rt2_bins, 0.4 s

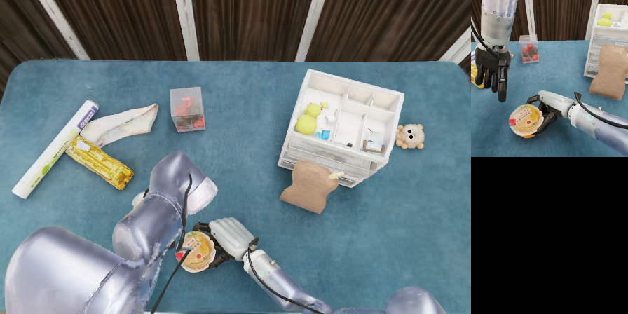R 304 69 29, -41 84 -35, 90 43 0, 57, tips -27 91 126, -39 137 139, -37 82 86, -50 86 73, -62 84 60. L 315 130 117, -70 -28 -66, 55 38 -74, 42, tips 4 94 120, 22 130 142, 25 85 86, 40 87 72, 54 84 62. Camera 232 -14 857, 36 0 -93, 4 -100 1

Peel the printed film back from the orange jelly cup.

0 128 128 128 128 128 128 227 128 128 128 128 128 128 128 128 128 128 128 128 128 128 128 128 127 127 128 129 128 140 128 128 128 128 128 128 128 128 128 128 128 128 128 128 128
